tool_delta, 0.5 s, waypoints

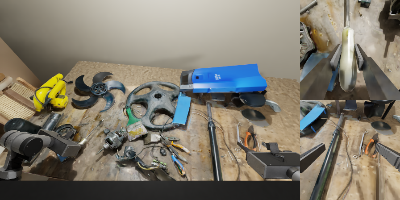R 413 558 250, 3 63 77, 100 -2 -2, 92. L -354 675 305, 19 91 36, 90 -1 -44, 24. Base. Camera 731, 0 75 66, 100 1 0

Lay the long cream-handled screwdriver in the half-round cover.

R500500500 L498480484502500493476 B500500500
